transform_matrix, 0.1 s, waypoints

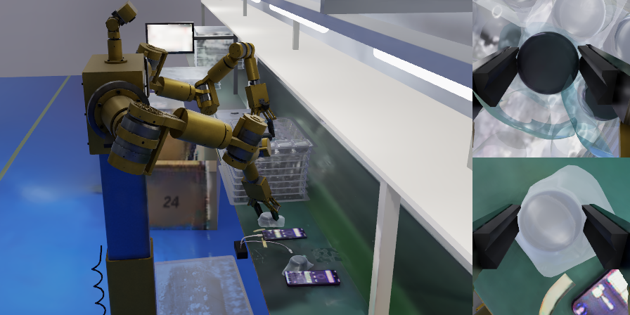R 466 100 25, 33 39 -86, 77 -64 1, 56. L 517 426 235, 17 -30 -94, -87 -50 0, 56. Camera 83 -1766 958, 13 93 -34, 99 -14 0
right matrix: 0.548 0.768 0.331 0.466 0.663 -0.641 0.387 0.100 0.509 0.008 -0.861 0.025; gripper: 0.056
left matrix: 0.471 -0.866 0.171 0.517 -0.813 -0.501 -0.298 0.426 0.344 0.001 -0.939 0.235; gripper: 0.056

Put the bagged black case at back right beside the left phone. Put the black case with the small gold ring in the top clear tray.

right matrix: 0.554 0.765 0.329 0.467 0.663 -0.644 0.381 0.099 0.503 0.008 -0.864 0.023; gripper: 0.073
left matrix: 0.474 -0.863 0.174 0.517 -0.810 -0.505 -0.297 0.426 0.344 0.000 -0.939 0.235; gripper: 0.068
